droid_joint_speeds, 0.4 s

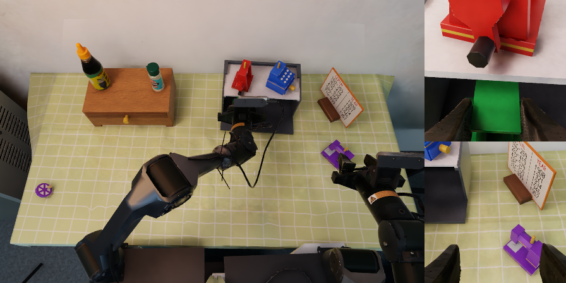R joints -4 32 -28 -2 34 3, 219 -301 242, 82 -3 -57, -5 -100 -1, 54. L joints -54 134 -89 -84 -42 50, 462 -57 82, 89 -5 -45, -3 -100 5, 30. Camera -13 19 861, 40 2 -91, 2 -100 -1

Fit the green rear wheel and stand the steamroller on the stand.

[0.00, 0.00, 0.00, 0.00, 0.00, 0.00, 0.45, 0.00, 0.00, 0.00, 0.00, 0.00, 0.00, 1.00]
